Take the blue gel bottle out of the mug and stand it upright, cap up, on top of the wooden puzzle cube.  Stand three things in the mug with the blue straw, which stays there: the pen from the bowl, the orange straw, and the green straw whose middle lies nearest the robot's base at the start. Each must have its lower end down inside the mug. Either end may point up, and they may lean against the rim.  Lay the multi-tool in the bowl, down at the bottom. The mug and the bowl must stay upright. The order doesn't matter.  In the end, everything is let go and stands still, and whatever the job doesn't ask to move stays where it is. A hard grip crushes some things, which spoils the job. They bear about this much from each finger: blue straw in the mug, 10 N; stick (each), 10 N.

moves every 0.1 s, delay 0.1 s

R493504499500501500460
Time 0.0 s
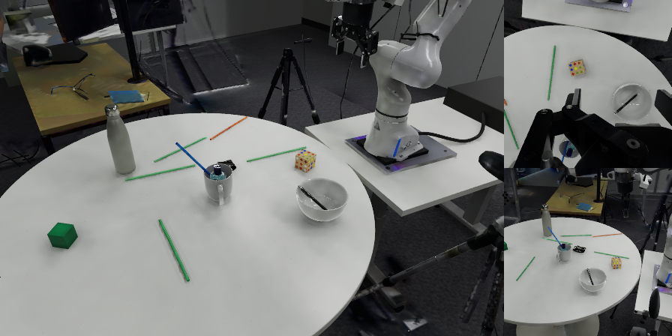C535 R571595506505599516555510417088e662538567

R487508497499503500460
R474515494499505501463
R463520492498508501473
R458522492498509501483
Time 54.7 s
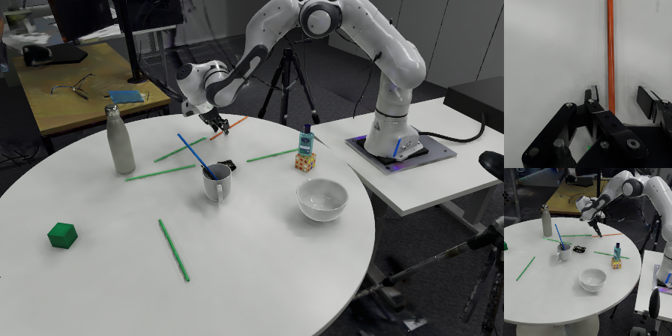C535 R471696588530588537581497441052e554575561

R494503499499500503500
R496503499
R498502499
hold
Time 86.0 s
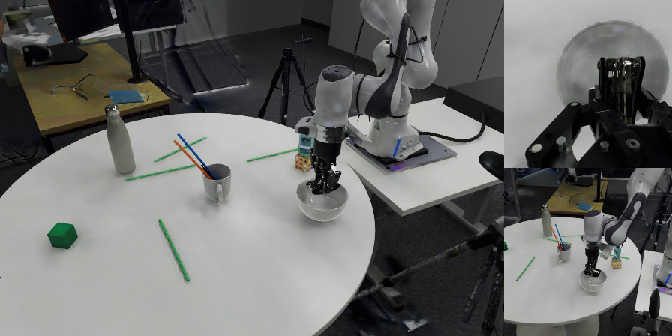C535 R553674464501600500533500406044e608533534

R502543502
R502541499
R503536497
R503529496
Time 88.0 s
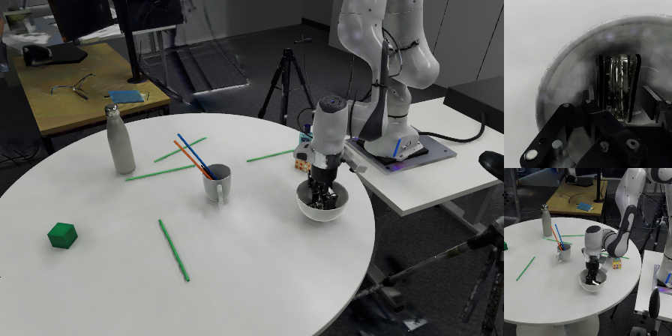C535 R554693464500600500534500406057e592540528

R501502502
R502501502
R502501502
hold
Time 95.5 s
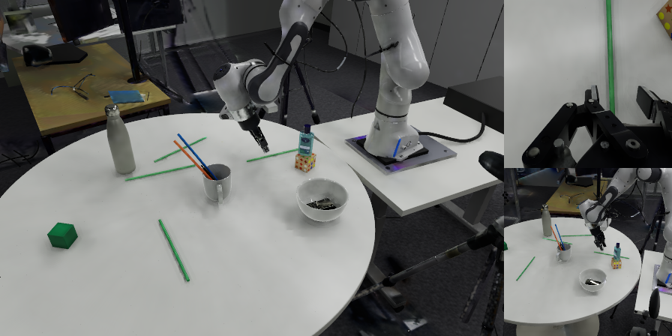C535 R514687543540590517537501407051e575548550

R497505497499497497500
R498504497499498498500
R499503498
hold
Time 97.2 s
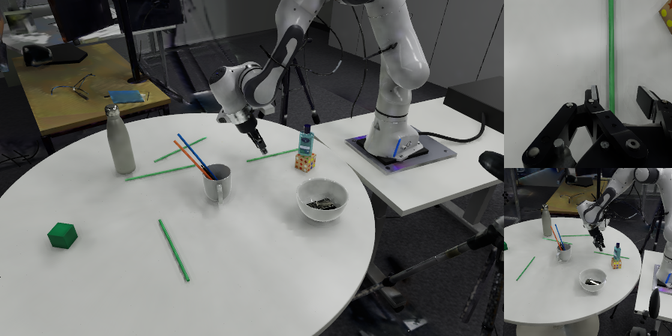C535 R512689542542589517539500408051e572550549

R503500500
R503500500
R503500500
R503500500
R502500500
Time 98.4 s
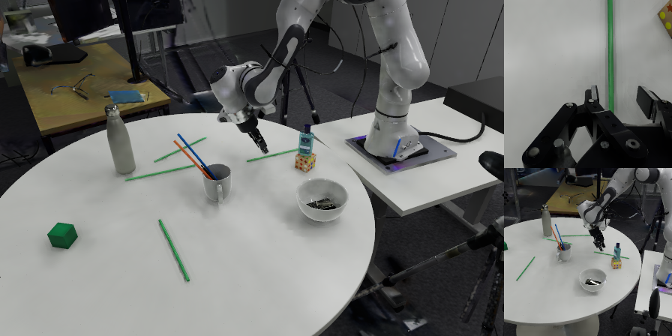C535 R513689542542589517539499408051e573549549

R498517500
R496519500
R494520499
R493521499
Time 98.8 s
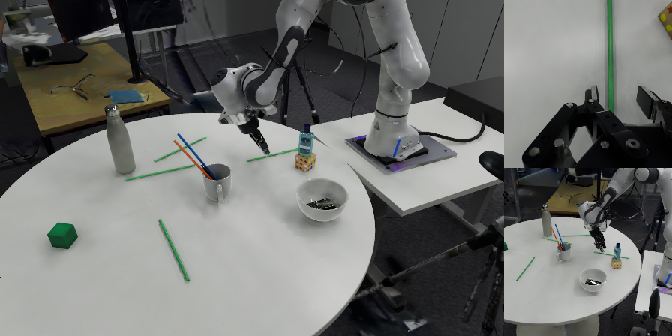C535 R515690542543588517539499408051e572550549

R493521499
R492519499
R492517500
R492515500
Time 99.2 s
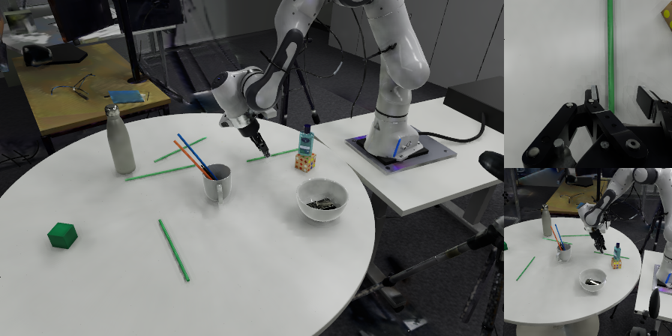C535 R515693542543588517539499408051e571551549

R491514500
R491513500
R491512500
R491511500
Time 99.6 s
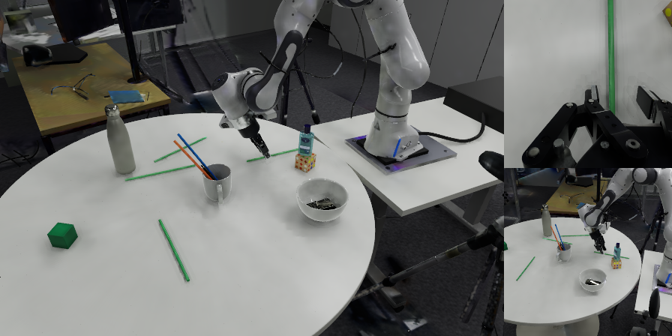C535 R515694542543588517539498408051e570552549

R491511500
R492510500
R493507501
R494504501
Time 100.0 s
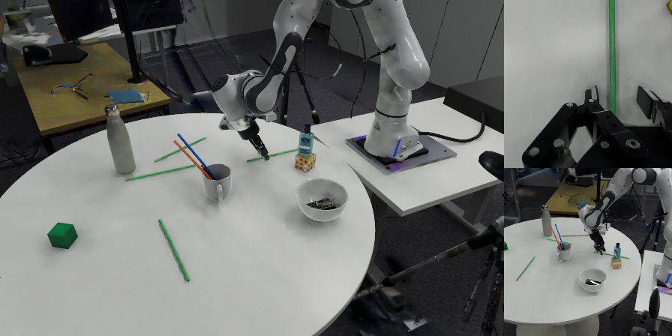C535 R514696542542589517540498408052e569553549

R495501501
R497499501
hold
R501498500
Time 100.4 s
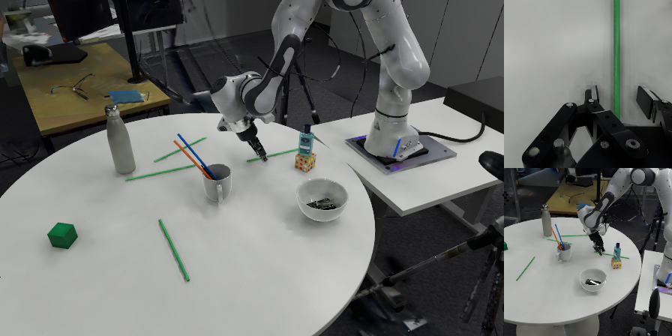C535 R512697542542589517540499409052e568554549

R502499500
R503499500
R503499500
R503499500
R503499500
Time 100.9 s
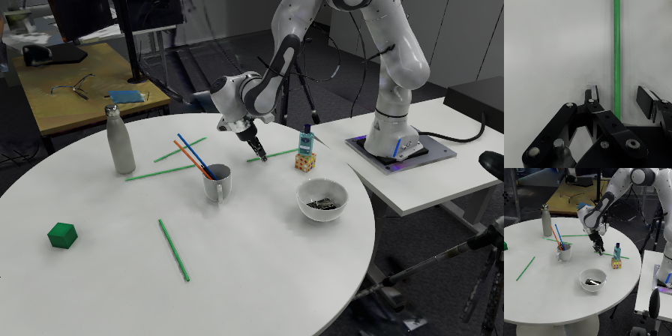C535 R512697542542589518540499408052e568554549

R502499501
R502499501
R502499501
R503499501
R503499501
R502499501
R502499501
hold
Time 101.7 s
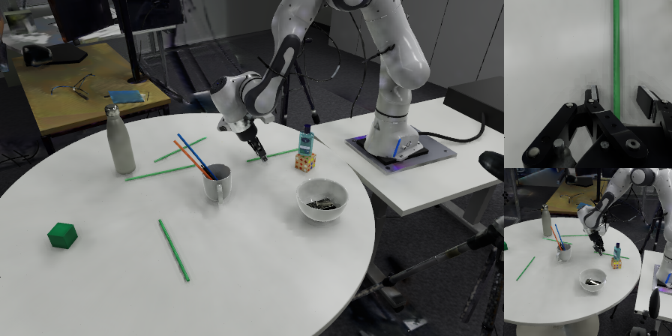C535 R513697542542589518540499408052e568554549

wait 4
R500498500500500500460
R500498500500500500460
R500498500500500500460
R500499499500500500470
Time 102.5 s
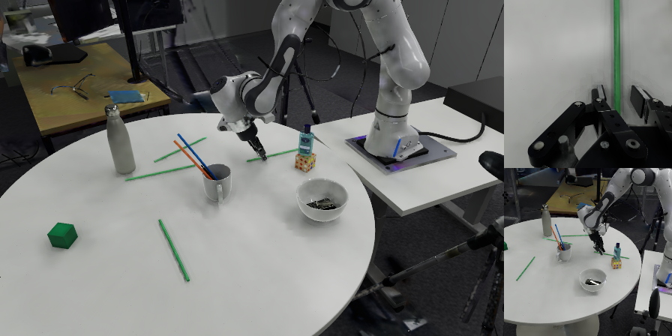C535 R513697542542589518540500408027e568553549

R501500499500500500481
R501501499500500500491
hold
hold
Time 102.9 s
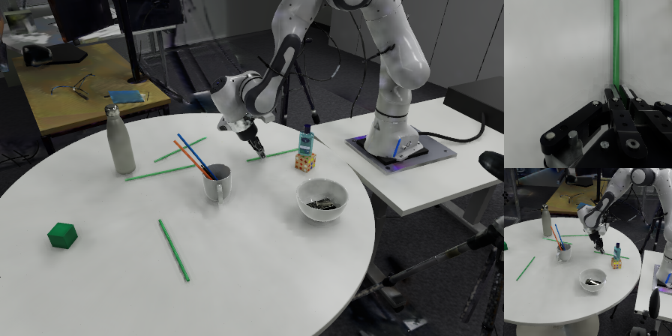C535 R513697543542589518540500408008e569553549

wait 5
R500495499
R500491499
R495475498498502503500
R489459498497505507500
R477444495494508513500
R469436493492512517500
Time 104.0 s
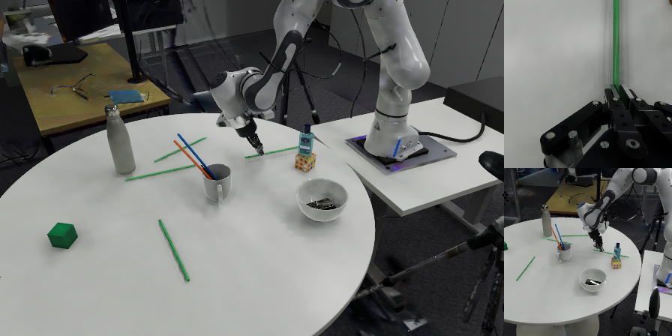C535 R509690542538591517538501407008e573550549

R476451494493509514500
R487471496494506509500
R496490496496504505500
R498501495496503503500
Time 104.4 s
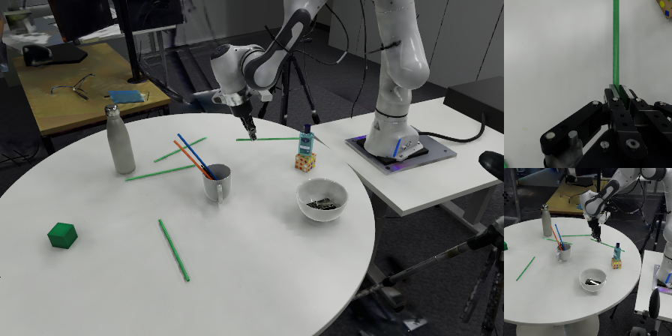C535 R504676542529595512532502405008e580543550

R497504495496502502500
R495503495496502502500
R495501497497501502500
R496500498
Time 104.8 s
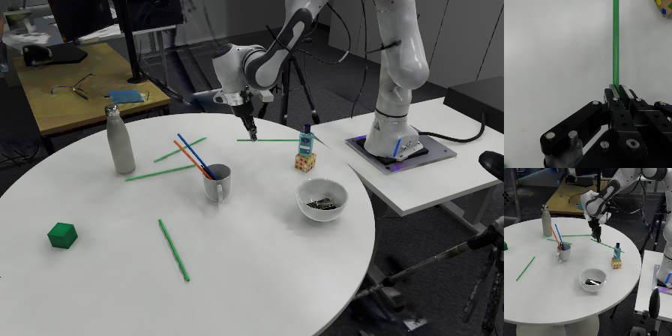C535 R504677541528596509530501405008e581543550

R497500499
hold
hold
hold
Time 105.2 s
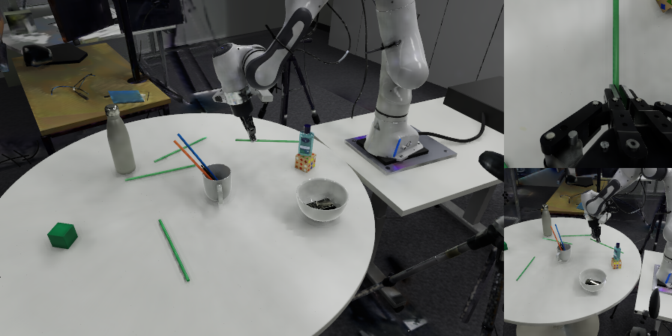C535 R504677540527596508529500404008e581543551

hold
R496495497499501502500
R493490493498502504500
R485476484497506509500
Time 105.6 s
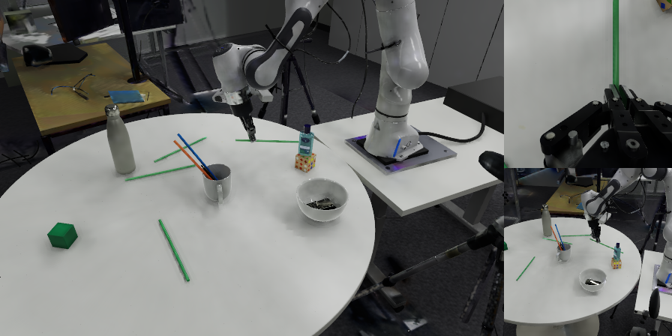C535 R503677540526596507529499404008e582542550

R479462476497508514500
R475451471497511518500
R474445467497513520500
R476444466498514521500
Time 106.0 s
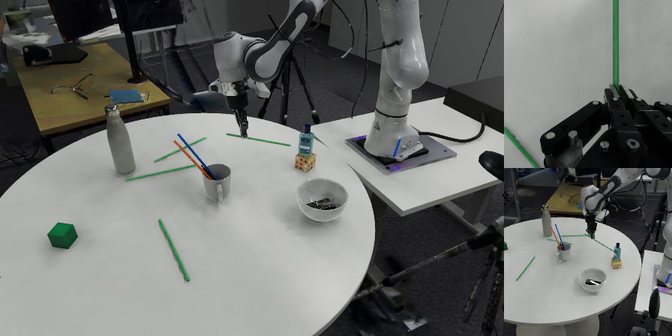C535 R493666532510600500522498402008e587539549

R477445465498515521500
R477447464499515521500
R477449464499515521500
R476450464499515521500
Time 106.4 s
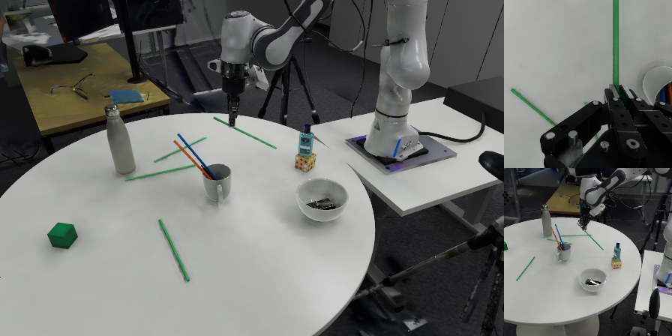C535 R483650520487599497509498400008e596535547

R475451466501515521500
R474452467502515521500
R472452466503515521500
R470452464503515521500
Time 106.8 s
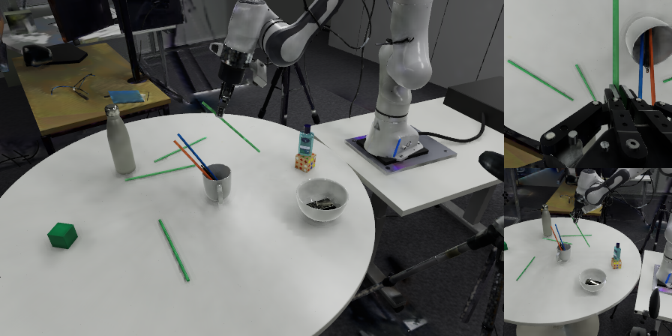C535 R475635509465594501496499400008e601533545

R466452462503515521500
R462455459503514522500
R459458457504514522500
R464478464503513518500
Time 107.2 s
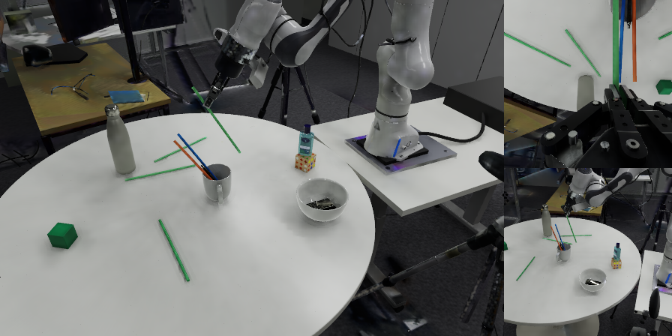C535 R467620497446583509484500401008e601533542

R471496474503511513500
R476508484503509510500
R479510491504508508500
R482508494504507507500
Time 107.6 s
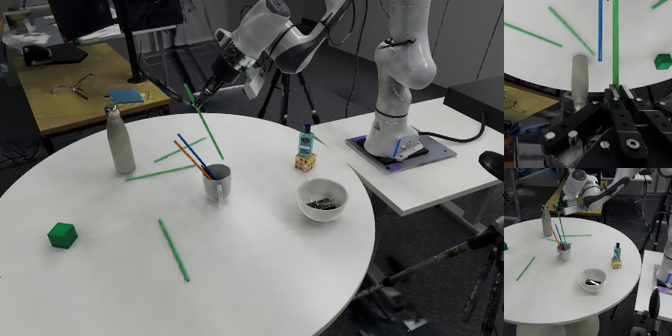C535 R462620489437577513477498403008e598535540

R484504496503506505500
R487503497503505505500
R489504499503505505500
R491506501504505505500
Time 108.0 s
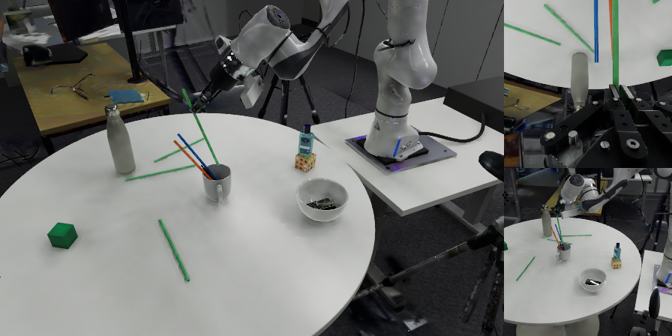C535 R461622487435575515475498403008e595536538

R491505501503505504500
R491503501503504503500
R491500502503503503500
R491498502503503503500
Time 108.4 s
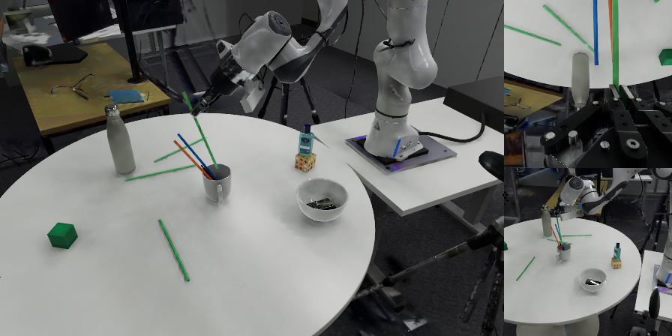C535 R461624487435574516474498404008e594537538

R491498502503503503500
R491498502503503503500
R492499501502503502500
R494500500
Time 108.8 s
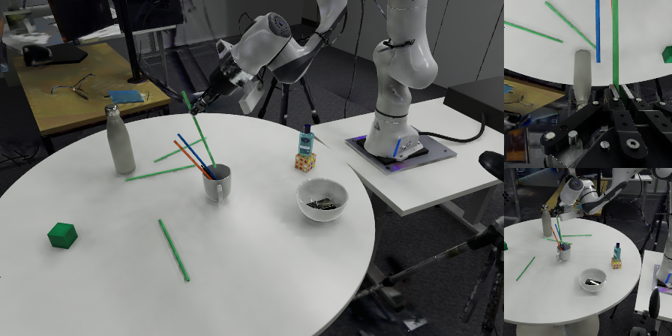C535 R460624488434573519472499404008e594537537

R496500499
hold
hold
hold
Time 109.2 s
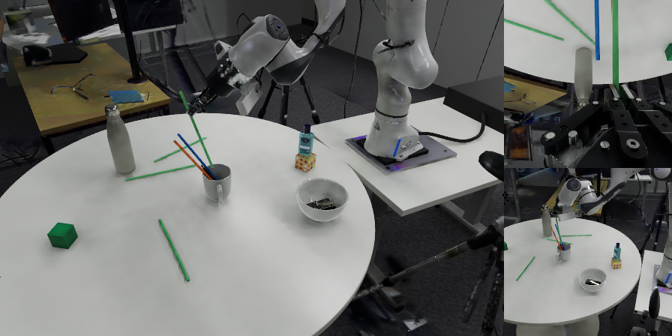C535 R458624488434572520470500404008e593538536

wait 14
R503507500
R505515500
R507529499
R509541497
R506536496
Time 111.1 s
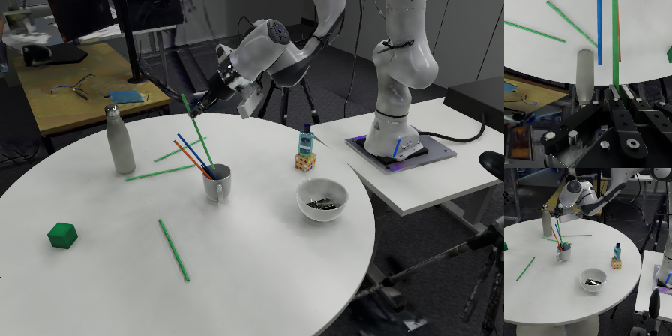C535 R460629488434572522470501405008e592538536

R505537495
R503534494
R502533495
R501526495498498500500
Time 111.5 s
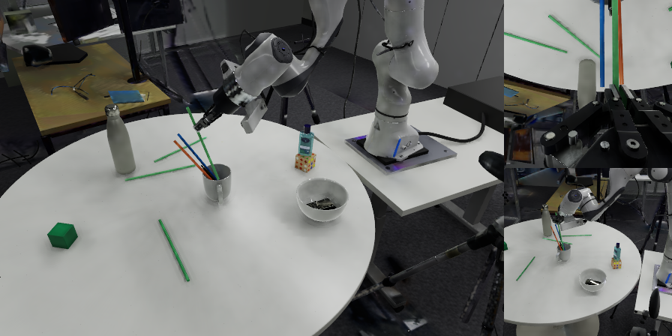C535 R463638488434572523469502405008e590540535

R501523495498498500500
R500521494498498500500
R501520494498498501500
R501519495497498500500
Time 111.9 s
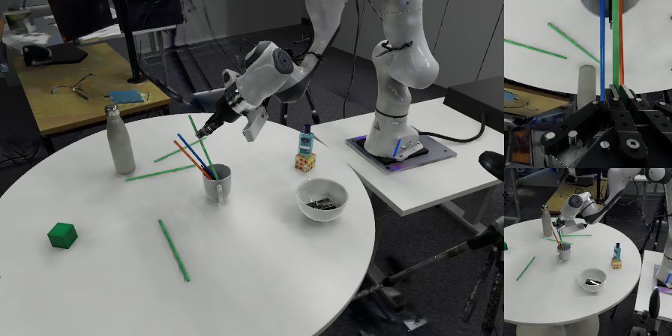C535 R463643488434572523469502405008e588541534

R501518495497498500500
R500516496497498500500
R500516496
R501516495
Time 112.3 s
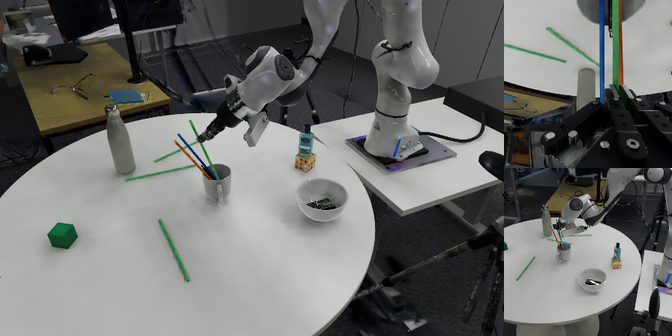C535 R464646488434571522470502405008e587542533

R501514495
R500512495
R500509495
R499507496
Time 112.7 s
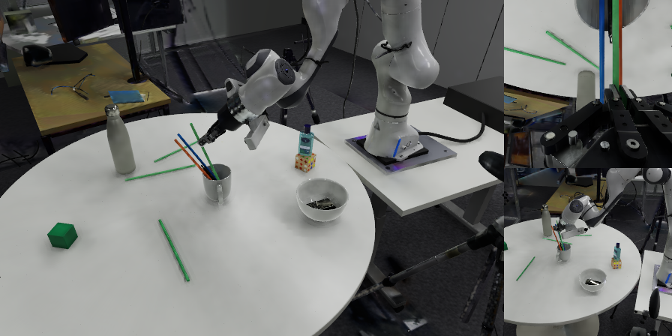C535 R464648487434571522470502405008e586542533

R499507496
R499507496498499500518
R499506497498499500518
R500504497499499500514
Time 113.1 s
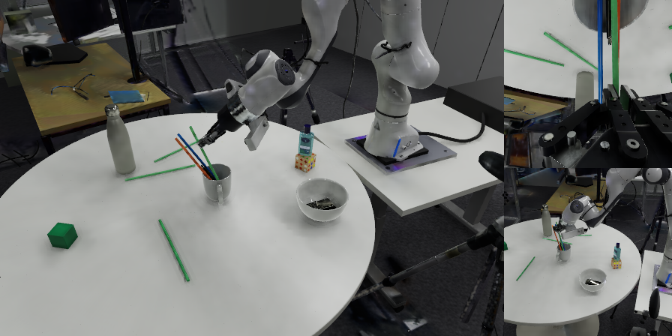C535 R464649487433572521470500404021e586542533

R499502498500499500505
hold
hold
hold
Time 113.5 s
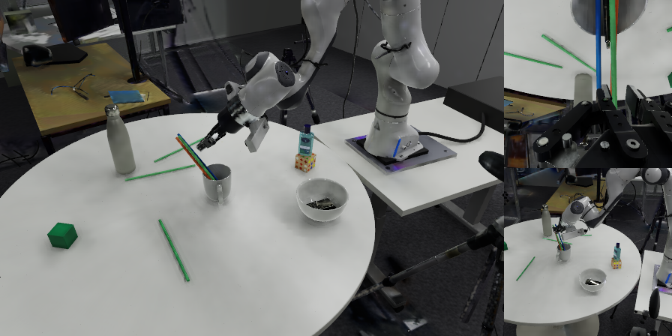C535 R464650486433572520471500404026e585543532

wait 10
R504496499
R508492498
R516484496
R523475495
R526474497500501499540
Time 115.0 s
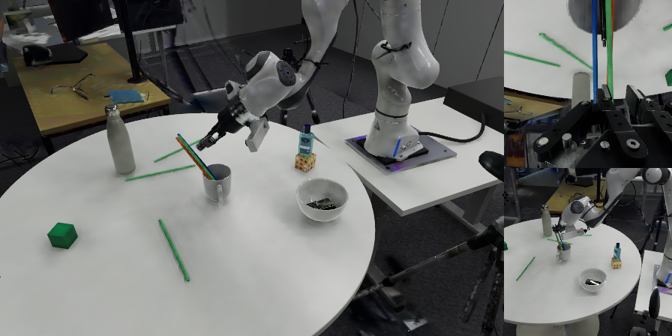C535 R464648484432571519472499404026e587542532

R528477501501502498540
R525486505501502497540
R521493508502502497540
R518498509502502497539
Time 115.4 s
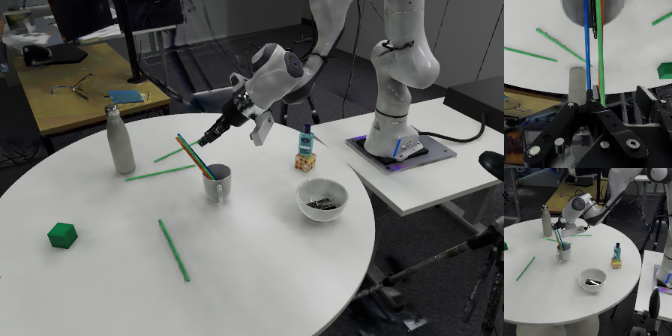C535 R467642482431571518473497404058e590540533

R516500509502502497529
R514500508502502497519
R514499508502502497510
R512497506501502498500
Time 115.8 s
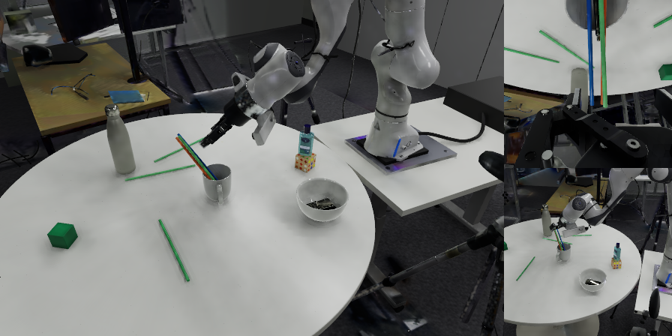C535 R469643483433571519472499404087e592539533

R509497504
R505498503
R501500502
R499501501
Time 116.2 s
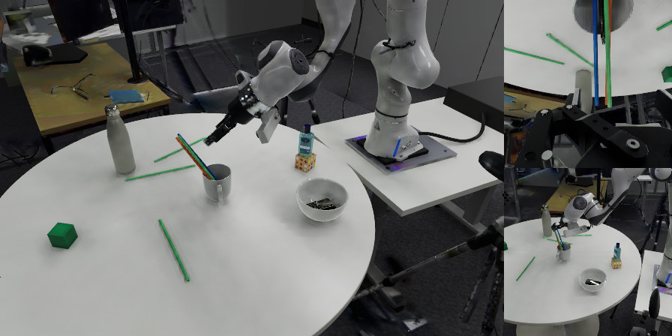C535 R472641484433572520471500404087e593538534

R497502500
R497501499
R498501498
R498501498
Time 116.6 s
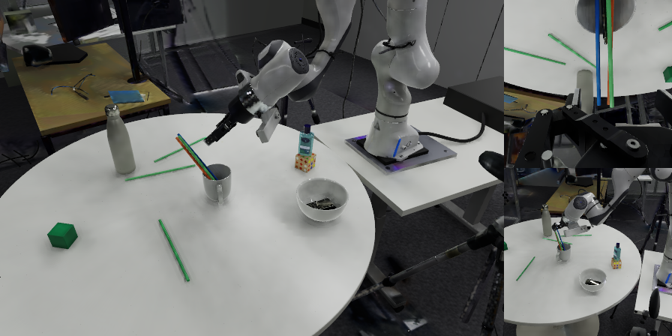C535 R472642484434572520471500404087e593538534

R498501498
R498501498
R498501498
R498501498
R498501498
R498501498
R498501498
R498501498
R498501498
R498501498
R498501498
R498500499
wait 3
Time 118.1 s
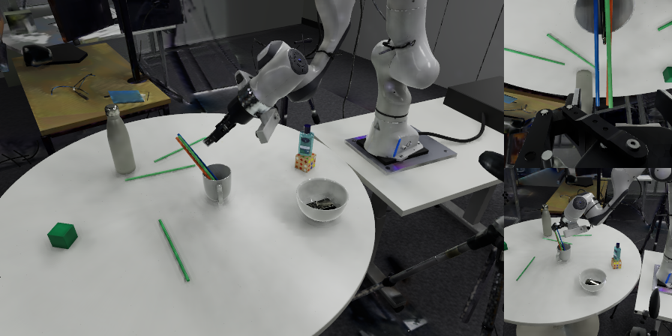C535 R471642484434572520470500404087e593538534

hold
hold
hold
hold
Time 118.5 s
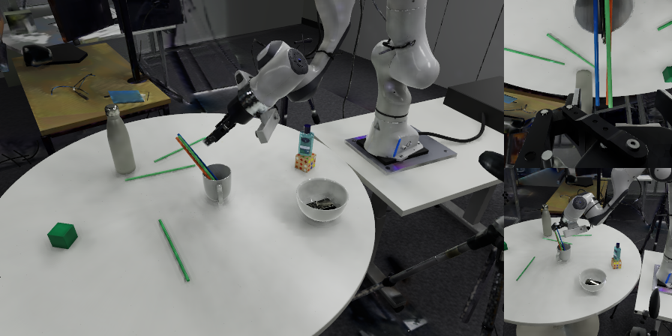C535 R471642484434572520471500404087e593538534

hold
hold
hold
hold
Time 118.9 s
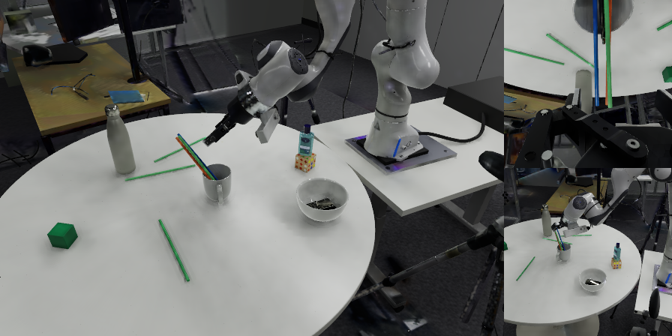C535 R471642484434572520471500404087e593538534

hold
hold
hold
hold
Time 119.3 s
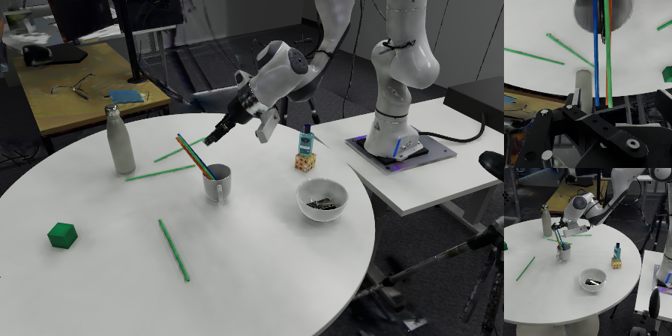C535 R471642484434572520471499404087e593538534

done
